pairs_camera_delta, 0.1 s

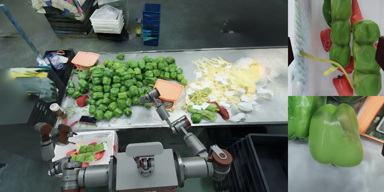R 39 57 1493, 4 17 98, 100 1 -4, 83. L -575 355 1267, 46 47 75, 7 82 -56, 72. Camera 1368, -3 -57 -82

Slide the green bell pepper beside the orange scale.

R: position x=+1 y=+3 z=+4 rotation rx=+0.0 ry=-0.7 rz=-1.0 grip=+1 | L: position x=+0 y=+0 z=+0 grip=-1
